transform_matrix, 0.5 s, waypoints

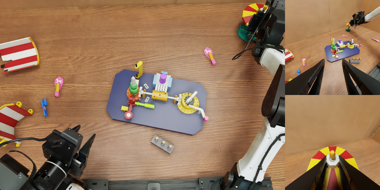R 610 -423 135, 90 -24 -35, -26 -97 -2, 26. L 141 181 279, 79 -45 -41, -50 -86 -3, 43. Camera 30 36 886, 33 -1 -94, -2 -100 0
right matrix: 0.337 -0.261 0.905 0.610 -0.114 -0.965 -0.236 -0.423 0.935 -0.023 -0.355 0.135; gripper: 0.026
left matrix: 0.341 -0.503 0.794 0.141 -0.225 -0.864 -0.450 0.181 0.913 -0.025 -0.408 0.279; gripper: 0.043

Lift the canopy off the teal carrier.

right matrix: 0.340 -0.261 0.903 0.608 -0.113 -0.965 -0.236 -0.422 0.934 -0.022 -0.358 0.175; gripper: 0.000
left matrix: 0.339 -0.504 0.794 0.141 -0.226 -0.863 -0.451 0.181 0.913 -0.026 -0.406 0.279
